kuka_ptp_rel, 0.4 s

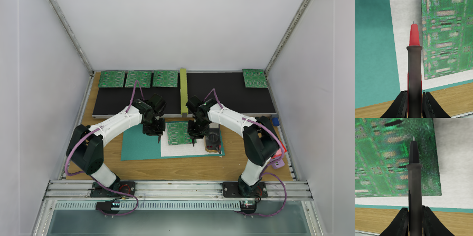R joints 38 101 72 -57 -13 44, 238 -71 81, -9 22 -97, -12 -97 -21, 12. L joints -35 92 69 -56 10 -38, 246 93 109, 4 -25 -97, 3 -97 25, 12. Camera -164 7 950, 51 0 -86, 0 -100 0

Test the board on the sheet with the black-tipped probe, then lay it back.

R: PTP_REL {A1 6.79, A2 2.70, A3 3.20, A4 5.96, A5 8.47, A6 3.21}
R: GRIP(0.0)
L: PTP_REL {A1 5.40, A2 -8.43, A3 -9.59, A4 6.35, A5 -4.09, A6 10.36}
L: GRIP(0.0)
